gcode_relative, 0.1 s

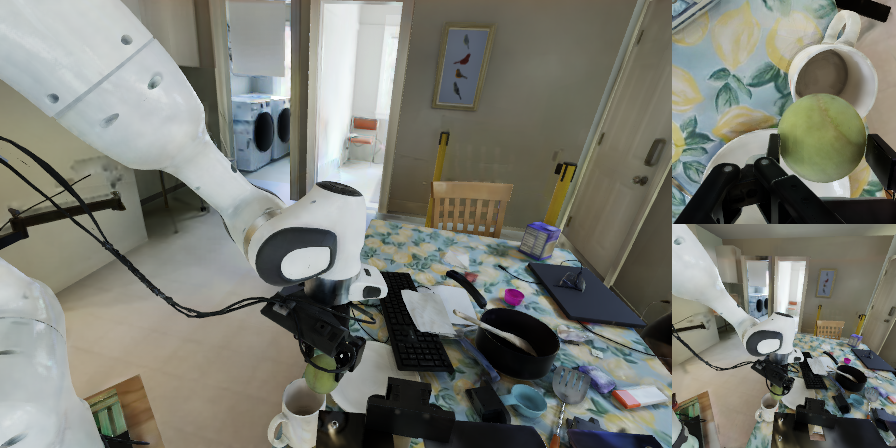R 382 -77 167, -3 0 -100, -25 97 1, 62. Camera 91 -407 655, 61 67 -41, 76 -65 6

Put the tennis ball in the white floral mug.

G91 G1 X-2.6 Y1.2 Z0.0 A0.0 B0.0 C0.0 S22.4
